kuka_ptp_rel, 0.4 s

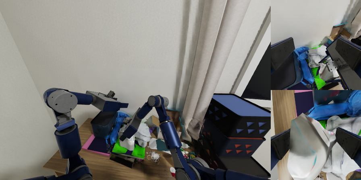R joints -50 120 81 -81 6 105 -44, 521 60 138, 17 47 -87, 94 -34 0, 79. L joints -127 -126 121 -125 11 114 6, 564 84 333, 68 -53 -50, -61 -79 -1, 85. Torso joints 444. Base. Camera 106 0 621, 91 0 -41, 0 -100 1

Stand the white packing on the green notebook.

R: PTP_REL {A1 -0.92, A2 -0.49, A3 0.13, A4 1.14, A5 0.33, A6 -1.87, A7 -0.58}
R: GRIP(75.4)
L: GRIP(86.0)
